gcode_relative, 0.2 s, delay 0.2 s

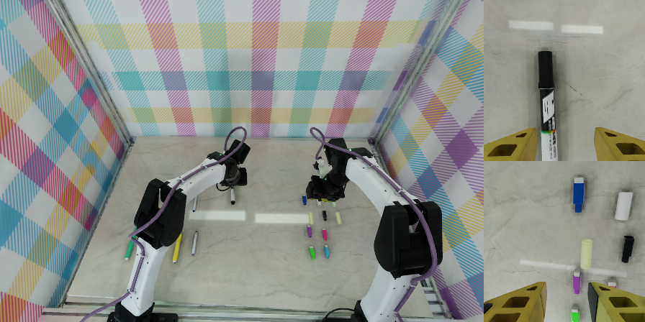R 372 -221 119, 10 23 -97, 1 -97 -24, 28. L 481 58 65, 43 -7 -90, 2 -100 8, 39. Camera -80 4 868, 63 3 -77, 3 -100 -2

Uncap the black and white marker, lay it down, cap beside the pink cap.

T1 G91 G1 X0.3 Y-0.3 Z-0.2 A0.0 B0.0 C0.0 S28.1
T2 G91 G1 X0.3 Y0.6 Z0.3 A-0.2 B-0.2 C0.1 S39.5
